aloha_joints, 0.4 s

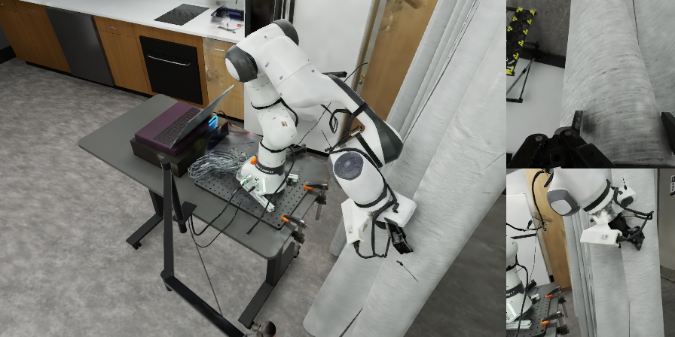R joints 49 -19 -75 -133 27 147 -80, -205 -545 313, 30 -54 -79, 87 49 0, 75. Camera -857 -468 1075, 60 39 -70, 55 -84 0
[0.848, -0.333, -1.314, -2.328, 0.472, 2.567, -1.389, 0.85]

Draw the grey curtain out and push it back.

[1.197, -0.326, -1.757, -2.124, 0.436, 2.426, -1.451, 0.74]
